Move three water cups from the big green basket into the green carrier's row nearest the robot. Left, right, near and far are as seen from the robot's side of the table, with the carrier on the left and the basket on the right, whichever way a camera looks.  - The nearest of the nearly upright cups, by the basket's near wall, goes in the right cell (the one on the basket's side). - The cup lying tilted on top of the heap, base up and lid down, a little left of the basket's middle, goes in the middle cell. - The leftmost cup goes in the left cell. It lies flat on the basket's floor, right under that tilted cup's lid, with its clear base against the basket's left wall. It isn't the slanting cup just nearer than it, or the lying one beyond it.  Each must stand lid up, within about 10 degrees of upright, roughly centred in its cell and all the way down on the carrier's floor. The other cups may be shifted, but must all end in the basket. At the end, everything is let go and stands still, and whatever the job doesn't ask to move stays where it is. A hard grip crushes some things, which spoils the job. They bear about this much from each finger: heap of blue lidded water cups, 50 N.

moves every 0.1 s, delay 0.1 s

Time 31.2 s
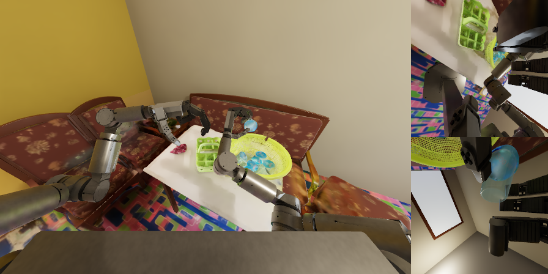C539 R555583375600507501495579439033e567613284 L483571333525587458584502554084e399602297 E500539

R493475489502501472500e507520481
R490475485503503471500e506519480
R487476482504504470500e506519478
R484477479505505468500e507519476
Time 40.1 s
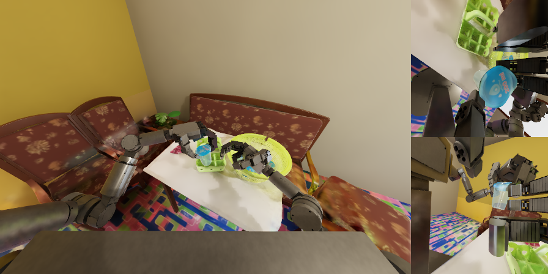C539 R525600327408499461536459416067e587638232 L496598338527590465575503566044e406617285 E500539

R507493501503496496500 L503510510501495501500
R507494501504496496500 L503510509500495501500
R504496500503497497500 L502507506
R504496500502497497505 L503506506501497501500
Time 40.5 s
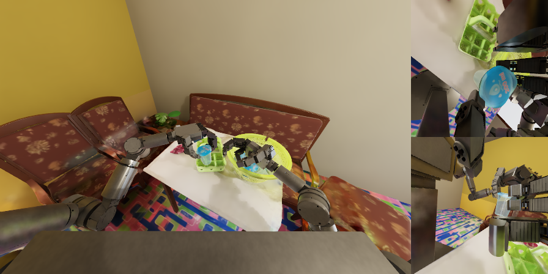C539 R528597328411506456539461417067e595639240 L497602342527591468570504571044e407618283 E500539

R506495500502497496505 L503508508501496501500
R507494501503496496500 L503509510501496501500
R507493501503496496500e532495519 L504510510501495501500
R507493500503496496500e532494519 L504510509501495502500
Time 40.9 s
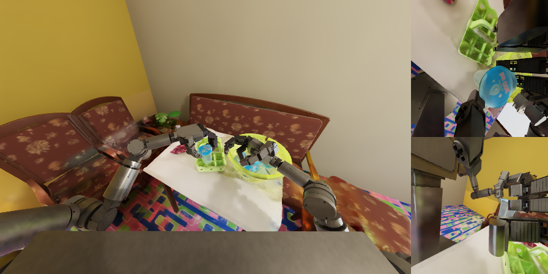C539 R531594328413512451541462417071e603638246 L498605346527592471566504575044e408619282 E500539

R505496500503497496500 L502507506500497501500
R504496501503497497500 L502507507501497501500
R506494501503496496500 L503509509501496501500
R507493501503496496500 L504510509501495501500
